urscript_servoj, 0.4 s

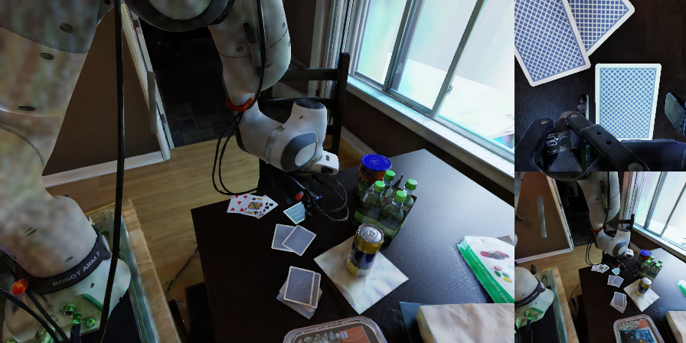R joints -13 38 10 -123 -20 160 12, 542 -6 20, -1 0 -100, -4 100 0, 74. Camera 155 -425 624, 39 67 -63, 85 -53 -3
servoj([-0.2301, 0.6672, 0.1766, -2.1513, -0.3500, 2.7899, 0.2094])
rq_move(40)

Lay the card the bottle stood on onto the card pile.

servoj([-0.2122, 0.7154, 0.1617, -2.1141, -0.3516, 2.8118, 0.2244])
rq_move(41)
